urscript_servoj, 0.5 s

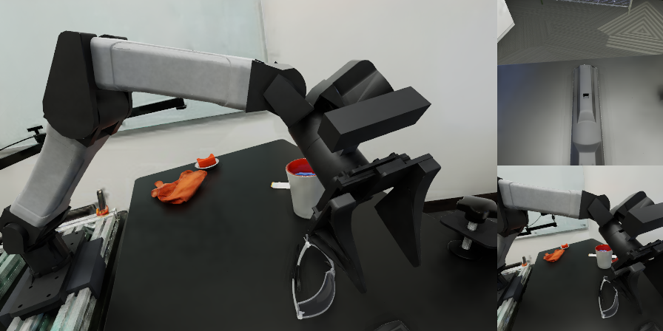R joints -27 139 122 -41 49 53, 456 -348 101, -2 -83 -55, -100 7 -6, 68. Camera 277 -488 335, 27 87 -41, 92 -36 -16
servoj([-0.4690, 2.4291, 2.1369, -0.7093, 0.8534, 0.9335])
rq_move(20)

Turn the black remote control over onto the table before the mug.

servoj([-0.5407, 2.6302, 2.2757, -0.7255, 0.7565, 0.9153])
rq_move(27)
